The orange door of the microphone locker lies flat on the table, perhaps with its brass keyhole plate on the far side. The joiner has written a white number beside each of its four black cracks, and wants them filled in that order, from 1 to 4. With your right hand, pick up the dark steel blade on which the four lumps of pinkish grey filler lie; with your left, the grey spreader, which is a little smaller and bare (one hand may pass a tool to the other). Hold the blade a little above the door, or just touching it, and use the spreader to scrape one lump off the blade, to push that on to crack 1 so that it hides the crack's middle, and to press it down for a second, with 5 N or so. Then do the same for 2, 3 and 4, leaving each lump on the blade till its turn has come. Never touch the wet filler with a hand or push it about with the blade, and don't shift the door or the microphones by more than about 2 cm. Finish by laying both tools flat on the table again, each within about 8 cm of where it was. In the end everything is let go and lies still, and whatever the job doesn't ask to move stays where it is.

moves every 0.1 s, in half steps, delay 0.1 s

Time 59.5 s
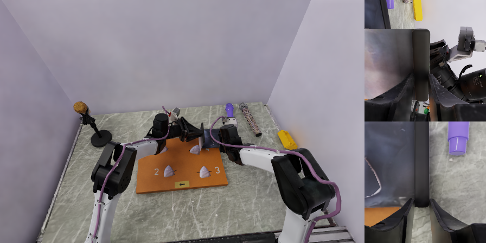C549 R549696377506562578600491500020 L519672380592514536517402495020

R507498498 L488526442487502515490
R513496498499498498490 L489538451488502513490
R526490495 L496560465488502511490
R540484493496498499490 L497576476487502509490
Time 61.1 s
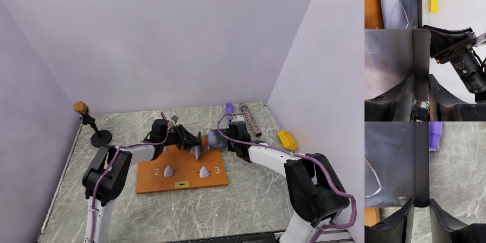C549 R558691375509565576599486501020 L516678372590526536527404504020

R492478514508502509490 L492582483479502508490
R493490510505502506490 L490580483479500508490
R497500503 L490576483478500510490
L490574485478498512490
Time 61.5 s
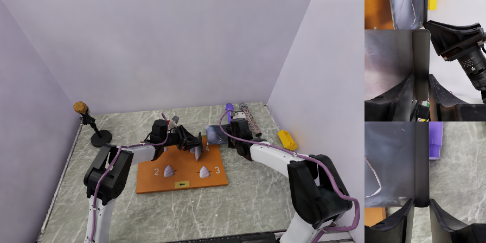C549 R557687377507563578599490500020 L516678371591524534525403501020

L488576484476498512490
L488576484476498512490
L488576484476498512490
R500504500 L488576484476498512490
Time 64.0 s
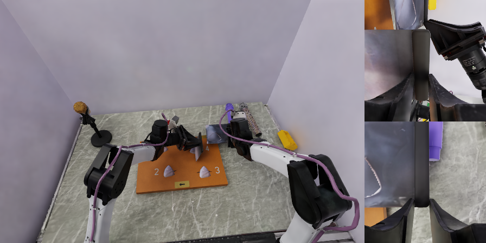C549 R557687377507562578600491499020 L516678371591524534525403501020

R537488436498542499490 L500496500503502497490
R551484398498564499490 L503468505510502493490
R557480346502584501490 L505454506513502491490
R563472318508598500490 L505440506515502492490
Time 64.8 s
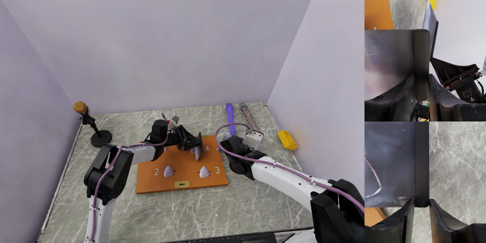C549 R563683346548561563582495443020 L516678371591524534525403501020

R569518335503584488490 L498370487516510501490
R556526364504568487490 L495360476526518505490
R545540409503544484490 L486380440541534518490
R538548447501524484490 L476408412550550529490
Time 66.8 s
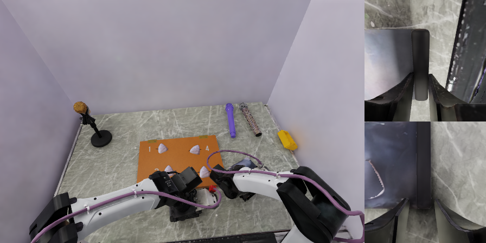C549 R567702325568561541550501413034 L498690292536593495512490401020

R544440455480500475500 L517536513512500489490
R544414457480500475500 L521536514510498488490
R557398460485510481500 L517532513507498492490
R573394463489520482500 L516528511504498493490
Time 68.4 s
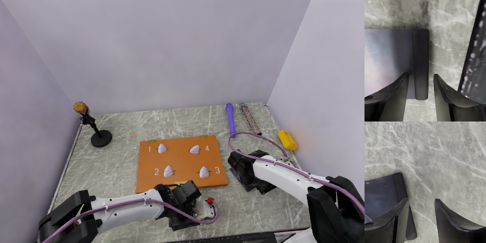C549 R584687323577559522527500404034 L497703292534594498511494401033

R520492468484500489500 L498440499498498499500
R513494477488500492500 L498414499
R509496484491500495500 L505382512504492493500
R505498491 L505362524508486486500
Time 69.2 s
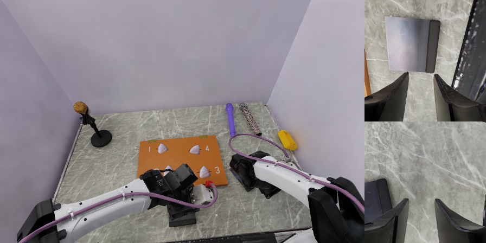C549 R587686318581556518527491404034 L496680299541591507521498402033

L458338617522426459500
L456338616522424459500
L453340618523424457500
L453342618523422457500
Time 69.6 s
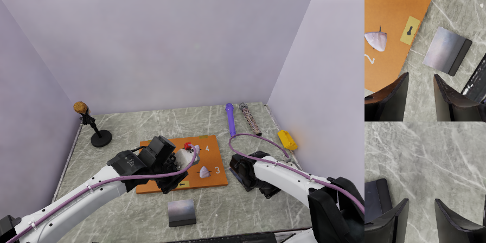C549 R587686318581556518527491404034 L490660318549581532552502415033

L454362607522430459500
L459380596522436461500
L472418569517454472500
L482444549514468479500
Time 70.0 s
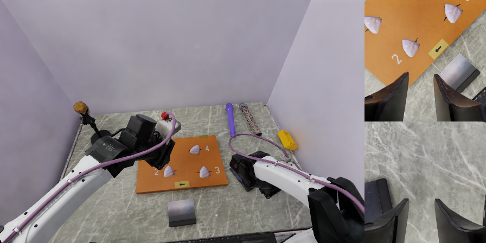C549 R587686318581556518527491404034 L483646332547572551574500433033

L495454532513480483500
L499456525513486485500
L500458521510488486500
L501460519510490486500
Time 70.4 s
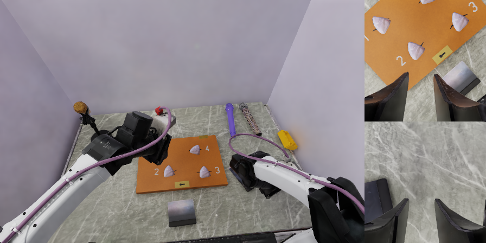C549 R587686318581556518527492404034 L481644335544569557580498440033

L499460518510490486500
L499460518510490486500
L499462516510492488500
L503464511509494490500
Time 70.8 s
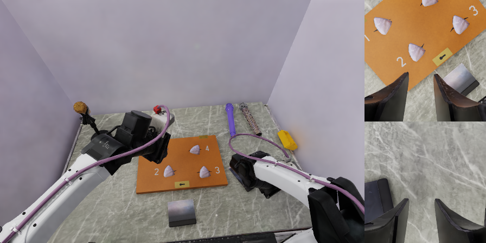C549 R587686319581556518527492404034 L481643337544568559582497443033

L502472507508498494500
L499484502505498497500
L499494498
L499498498
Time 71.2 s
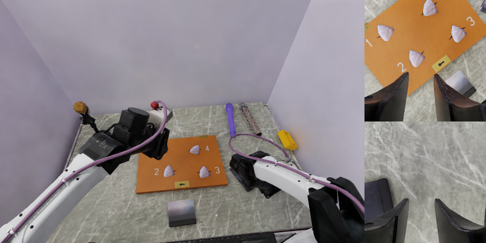C549 R587686319581556518527492404034 L481639338545564562583496444033

hold
hold
hold
hold
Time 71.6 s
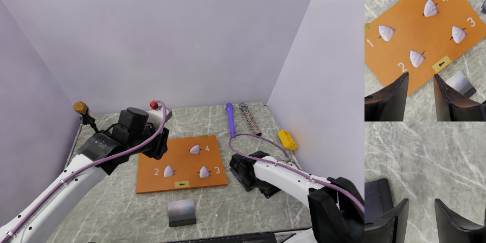C549 R587686319581556518527492404034 L481639338545564563583496445033

hold
hold
hold
hold
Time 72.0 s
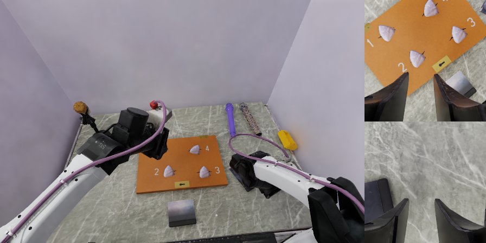C549 R587686319581556518527492404034 L481639338545564563583496445033

hold
hold
hold
hold
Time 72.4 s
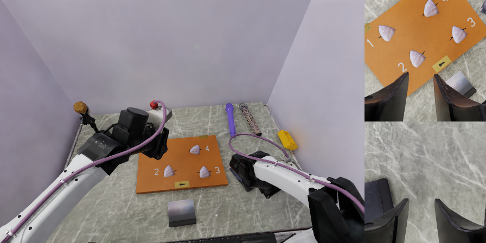C549 R587686319581556518527492404034 L481639338545564563583496445033

hold
hold
hold
hold
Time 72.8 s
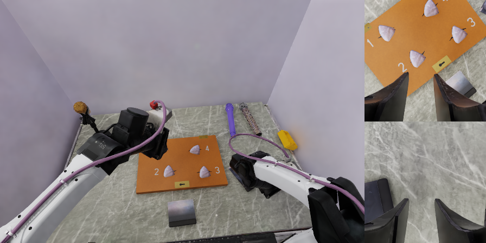C549 R587686319581556518527492404034 L481639338545564563583496445033

done
